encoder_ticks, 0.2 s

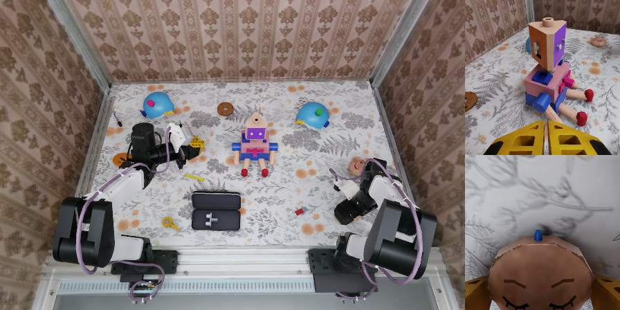R joints -22 74 30 -46 -1 -50, 154 -365 12, 0 0 -100, 48 -87 0, 70. L joints -8 78 36 16 53 23, 323 126 187, 42 -87 -27, -90 -43 -1, 0. Camera -154 6 958, 49 2 -87, 0 -100 -3
1803,2886,2388,1527,2039,1480,70,1953,2930,2458,2230,2649,2309,0

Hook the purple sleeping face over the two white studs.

1858,2800,2450,1410,2062,1531,29,1953,2930,2458,2230,2649,2309,0
